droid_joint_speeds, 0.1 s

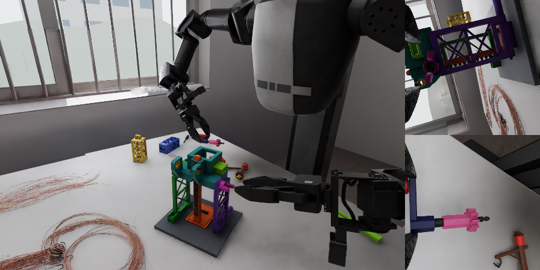R joints 116 -82 -62 -104 -1 -34 43, 90 -352 52, -24 53 -81, 93 38 -3, 67. L joints 11 61 -27 -104 -154 28 26, 358 128 168, 42 -88 -20, 89 37 26, 55. Camera 712 435 479, -57 -73 -38, -79 61 1

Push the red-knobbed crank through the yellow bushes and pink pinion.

[-0.19, 0.15, -0.19, -0.41, 0.11, -0.19, -0.18, 0.42, 0.02, 0.32, -0.07, -0.47, 1.37, -0.78, 0.51, 0.61]
